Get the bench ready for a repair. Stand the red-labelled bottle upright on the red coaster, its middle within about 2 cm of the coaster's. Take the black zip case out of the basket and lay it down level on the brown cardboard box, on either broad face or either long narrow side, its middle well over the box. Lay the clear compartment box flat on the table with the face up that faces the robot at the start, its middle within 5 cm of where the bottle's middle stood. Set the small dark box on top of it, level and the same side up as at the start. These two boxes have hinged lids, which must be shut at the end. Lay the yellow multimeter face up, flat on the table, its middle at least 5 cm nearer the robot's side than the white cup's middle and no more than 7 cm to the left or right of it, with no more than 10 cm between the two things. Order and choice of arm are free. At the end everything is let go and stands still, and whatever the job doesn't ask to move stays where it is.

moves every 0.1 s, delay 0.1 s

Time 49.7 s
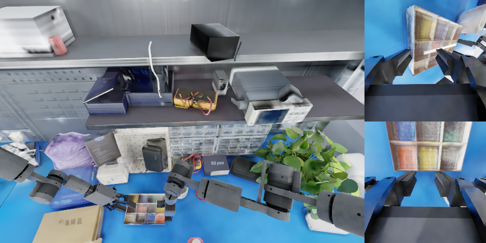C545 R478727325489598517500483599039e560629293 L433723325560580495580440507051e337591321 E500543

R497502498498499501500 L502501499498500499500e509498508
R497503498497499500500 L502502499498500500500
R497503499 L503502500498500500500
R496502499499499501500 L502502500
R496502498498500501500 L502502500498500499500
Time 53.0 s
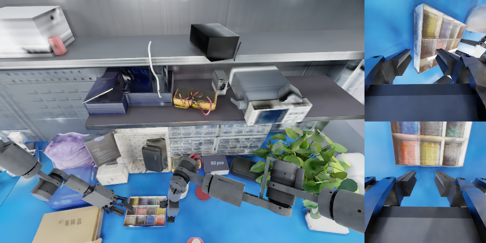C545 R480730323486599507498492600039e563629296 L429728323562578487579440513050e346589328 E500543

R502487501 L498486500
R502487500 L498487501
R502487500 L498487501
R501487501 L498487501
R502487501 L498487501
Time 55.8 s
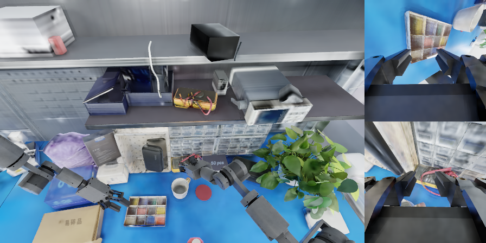C545 R506704378471568568593503537039e580645262 L429715323562577487578439512050e340579327 E500543

R603504523508523500500e510503471
R579502512506516499500e507501478
R548502504504509499500e505501486
R518501501501503499500e502501495
R503500500
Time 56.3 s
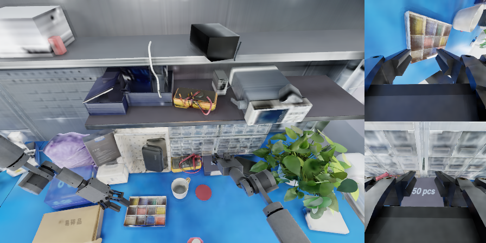C545 R548705389495559581600500506039e584646249 L429715323562577487578439512050e340579327 E500543

hold
hold
hold
R501505504500500500461
R500510507500500500461
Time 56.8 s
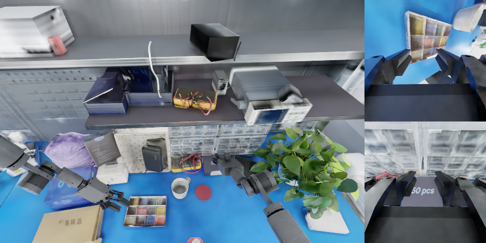C545 R548705389495559581600500506039e584646249 L429715323562577487578439512050e340579327 E500543

R501511508500500500473
R501509508500500500493e514504515
R501509508e516504516
R501507507
R500506506
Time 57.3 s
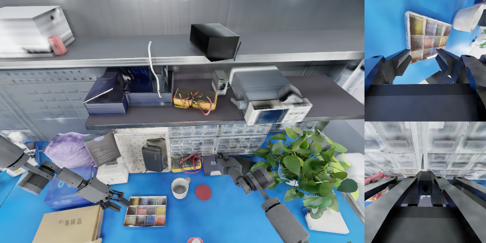C545 R548710393495559581600501506000e588647256 L429715323562577487578439512050e340579327 E500543

R500506506
R501505505e509502511
R500505505e511502511
R501505505
R500504504
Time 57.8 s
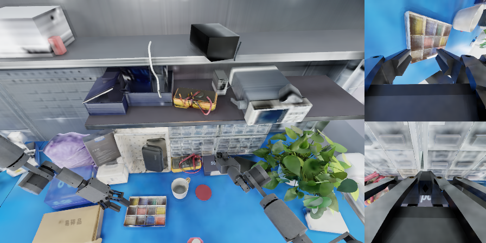C545 R548713395495559581600501506000e590647260 L429715323562577487578439512050e340579327 E500543

R500504504
R500504504
R500503503e507501508
R500503502e509501508
R501503503
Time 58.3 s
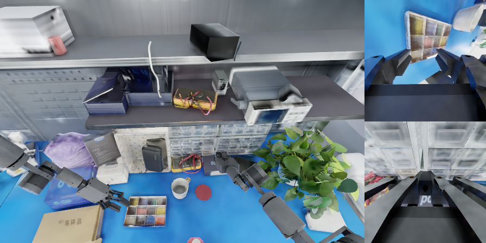C545 R547714397495559581600501506000e591647263 L429715323562577487578439512050e340579327 E500543

R501503503
R500503502
R500502502
R500502503
R500503503e505500508
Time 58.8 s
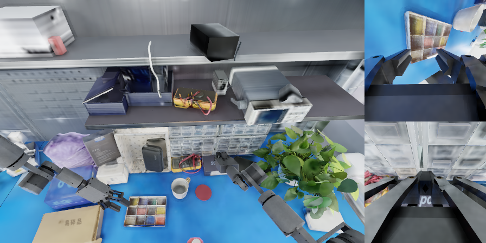C545 R547716398495559581600501506000e592647265 L429715323562577487578439512050e340579327 E500543

R500503503e506501508
R500502503
R500502502
R500502501
hold
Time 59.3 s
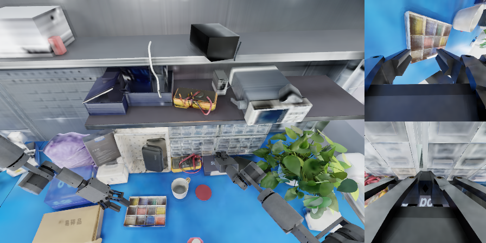C545 R548717399495559581600501506000e593647267 L429715323562577487578439512050e340579327 E500543

hold
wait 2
R500504504503501500500
R500506507506501500500
R498506506504499500500
R498505505
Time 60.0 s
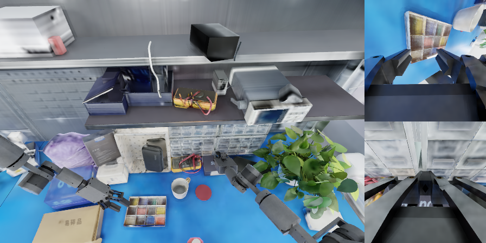C545 R547719401495555583600501505000e591647267 L429715323562577487578439512050e340579327 E500543

R500504505
R500504504
R500504503e504500508
R500504501e505500507
R500504498
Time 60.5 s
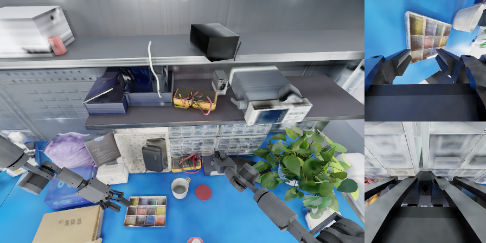C545 R547721403495554584600501506000e591646270 L429715323562577487578439512050e340579327 E500543

R499504496
R498505495
R498506495
R498505491
R496504487
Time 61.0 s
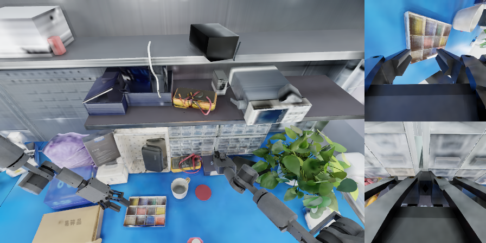C545 R546721403494553585600500506000e591646270 L429715323562577487578439512050e340579327 E500543

R496505485
R496505484e505502494
R496503484e507503494
R500500500500500500500 B500500500
R500500500500500500500
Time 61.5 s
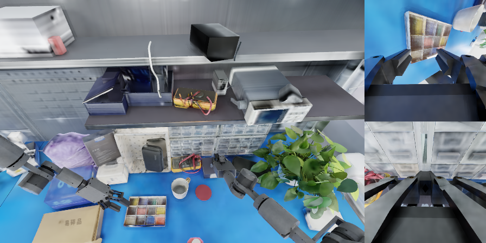C545 R546720400495552585600501506000e592647267 L429715323562577487578439512050e340579327 E500543

R499509489
R499505497
R501502505
R501501505
R501500502e505500505
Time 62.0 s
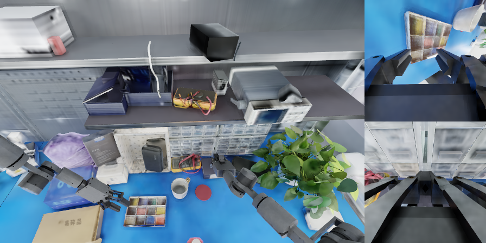C545 R545722399494553585600501506000e591647267 L429715323562577487578439512050e340579327 E500543

Re505501503
hold
hold
hold
R499496502
R499491503
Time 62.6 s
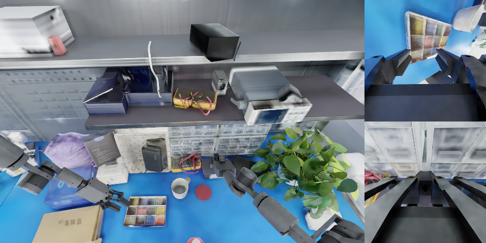C545 R545722399494553584600501506000e592647268 L429715323562577487578439512050e340579327 E500543

R500496506
R500502509
R499505509
R498505507
R499504500
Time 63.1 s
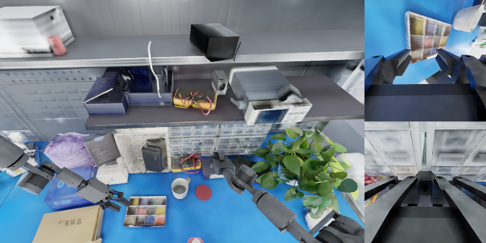C545 R545722402495554584600501506000e592646270 L429715323562577487578439512050e340579327 E500543

R500502493e506502498
R500501490e508503495
R499501488
R500495494
R500490501
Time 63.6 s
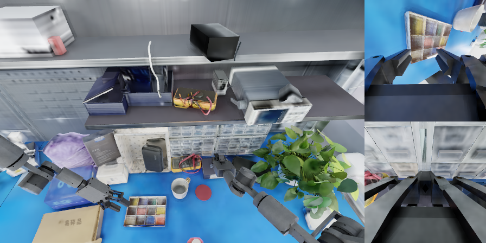C545 R545722399495553584600501506000e593647269 L429715323562577487578439512050e340579327 E500543

R499488503
R500489502
R500489500
R501488500
R500487499e509501501
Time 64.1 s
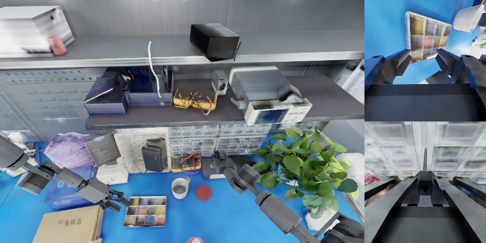C545 R545716400495554584600501506000e595647268 L429715323562577487578439512050e340579327 E500543

R500486499e509501501
R500489499
R500495500
hold
hold
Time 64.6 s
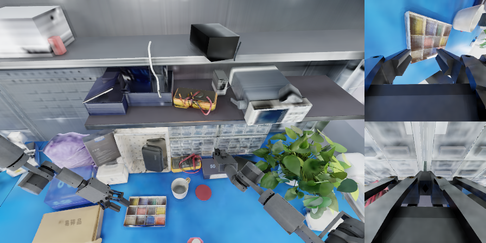C545 R545710400495553584600502505000e598648268 L429715323562577487578439512050e340579327 E500543

hold
R500501499e500500500
R502503497497499498500e501500502
R504505495494499497500e503500504
R504506492491498496500e505500506
R501507488489495495500e506500507
R496506484488493497500e507500507
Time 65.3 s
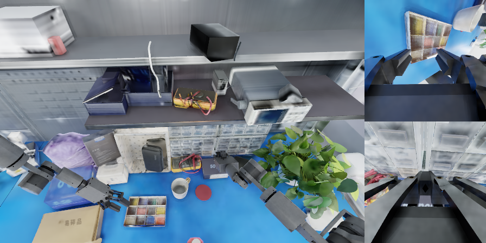C545 R547714396495563578599495510000e599648270 L429715323562577487578439512050e340579327 E500543

R489506480487490498500e507499506
R485503477487487498500e507499507
R481499475488485499500e507499507
R479497475490485499500e506499506
R480496478492486500500e505499505
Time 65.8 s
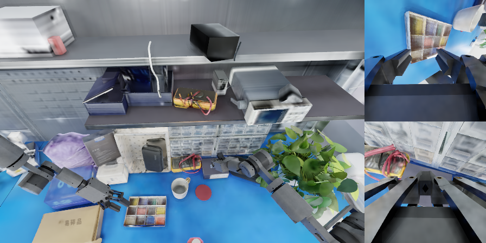C545 R539715384483579559594495534000e602647273 L429715323562577487578439512050e340579327 E500543

R484495482495489501500e505500504
R491496489497494501500e504500502
R496499496e501500501
hold
hold
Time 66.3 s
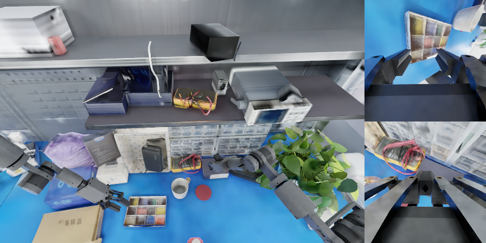C545 R534713378475582551588498547000e604647275 L429715323562577487578439512050e340579327 E500543

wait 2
R501500500e501500500
R504501500500497498500e502500500
R507502500500494496500e503500500
R510502500501493495500e504500500
R513502500501491494500e505500500
R516502500500489493500e505500501
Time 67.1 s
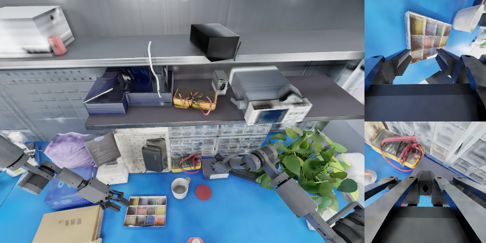C545 R537713378475583549583492556000e605646276 L429715323562577487578439512050e340579327 E500543

R518502499500487492500e506500502
R519502499501486491500e507500502
R519502499501485491500e507500502
R520501498500483491500e507499502
R520500498500483492500e507499502
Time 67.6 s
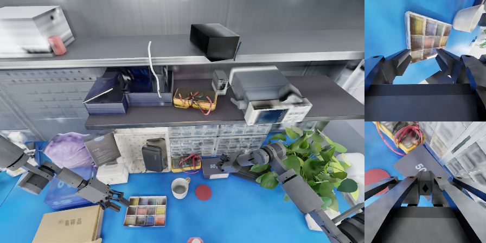C545 R546714378477587544561478576000e608646276 L429715323562577487578439512050e340579327 E500543

R521500498501483492500e508499501
R521500498501482492500e509499501
R519499498501482493500e508499502
R517498498501483493500e507499501
R516498497501484494500e507499501
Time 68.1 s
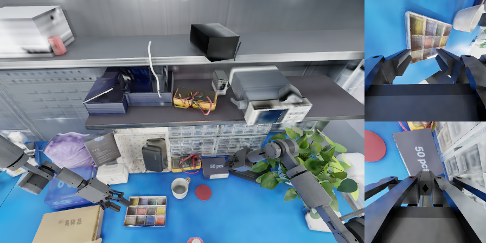C545 R557713377476590537527469591000e612645277 L429715323562577487578439512050e340579327 E500543

R514498498502485495500e507499501
R513498498502487495500e506499501
R512498498501489496500e505499501
R509498499500490497500e504499502
R506498499500493498500e503500501
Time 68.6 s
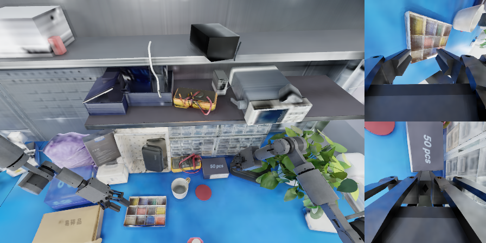C545 R564712376475591534500465594000e615645278 L429715323562577487578439512050e340579327 E500543

R504499499501497499500e502500499
Re501501498
hold
hold
hold
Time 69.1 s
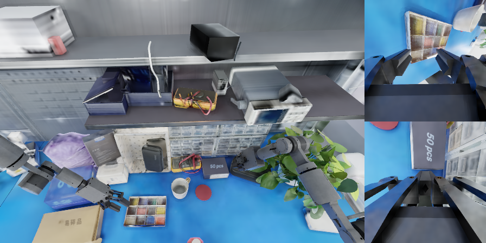C545 R565712375475591533495465593000e616645278 L429715323562577487578439512050e340579328 E500543

hold
L515495505503504497500e503503501
L553479517511513490500e513508505
L592460525520521482500e525512510
L608446524524524479500e532514512
L598445517521520481500e530513510
L564461509515513487500e520510506
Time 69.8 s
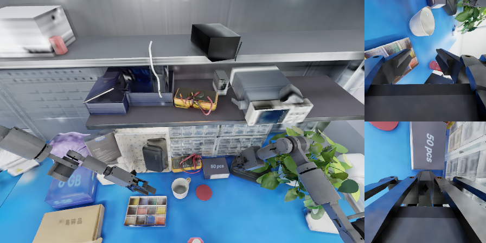C545 R565712375475591533495465593000e616645278 L466696334576564488559424471050e349583331 E500543

L525485502506505495500e508505502
L504498500
hold
hold
hold
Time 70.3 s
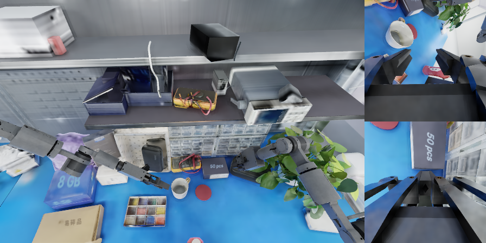C545 R565712375475591533495465593000e616645278 L477689335580558487549423459050e353585332 E500543

L505503503501500500500e504504500
L521508513506501500500e515513501
L542513525511500500500e529526500
L562515534514498499500e541538496
L575513540516495499500e550547489
L576511546515490499500e555550481
